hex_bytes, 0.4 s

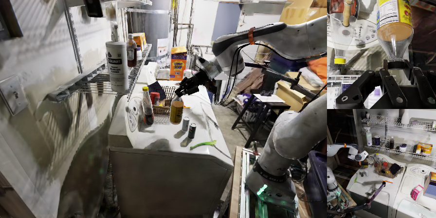R 97 357 731, -78 58 -25, 31 1 -95, 31. Camera 630, 3 53 85, 100 -6 0

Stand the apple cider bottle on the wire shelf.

8047FE7FC800800800FFF
